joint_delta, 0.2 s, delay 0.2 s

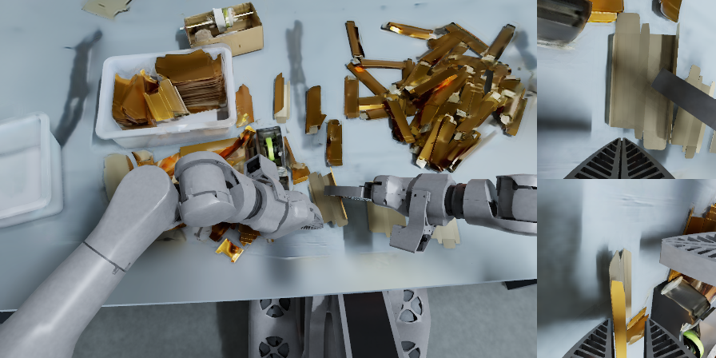R joints -23 -54 -93 -110 -52 13 19, 502 73 49, 33 68 -65, -17 72 67, 27. L joints 63 65 33 -109 -155 43 55, 431 112 49, 13 -55 -83, 24 -79 56, 0. Camera 204 199 748, 42 2 -91, 3 -100 -1

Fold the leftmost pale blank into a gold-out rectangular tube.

R497498496507494503494499 L441527570498496493461500
